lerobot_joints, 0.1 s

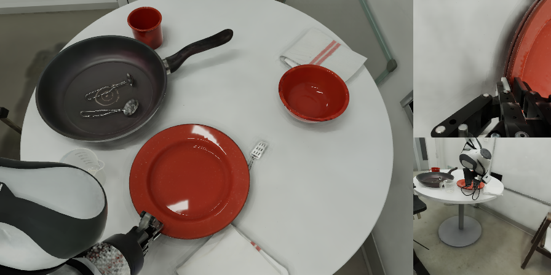R joints -52 55 24 -99 28 147 -29, 605 -233 38, 31 48 -82, 44 69 57, 11. Camera 694 -344 640, 4 45 -89, 100 -7 1
{"j1.pos": -51.6, "j2.pos": 55.0, "j3.pos": 24.1, "j4.pos": -99.4, "j5.pos": 28.3, "j6.pos": 147.2, "j7.pos": -28.7, "grip.pos": 12}

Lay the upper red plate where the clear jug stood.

{"j1.pos": -51.2, "j2.pos": 55.1, "j3.pos": 23.6, "j4.pos": -99.1, "j5.pos": 28.0, "j6.pos": 147.3, "j7.pos": -28.3, "grip.pos": 0}
